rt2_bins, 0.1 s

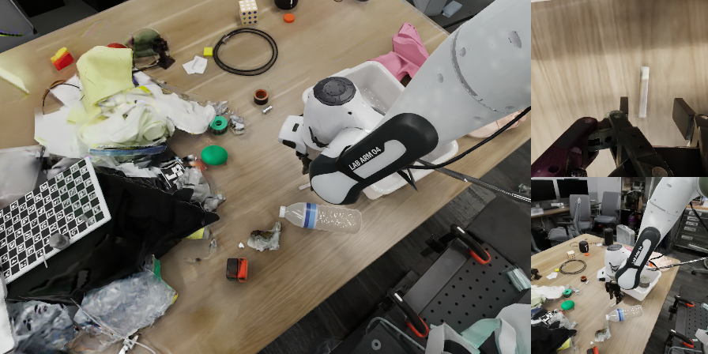R 540 77 43, 0 0 -100, -96 28 0, 42. Camera 310 406 826, 35 -28 -89, -62 -78 0

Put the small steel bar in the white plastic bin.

0 128 128 125 128 128 128 128
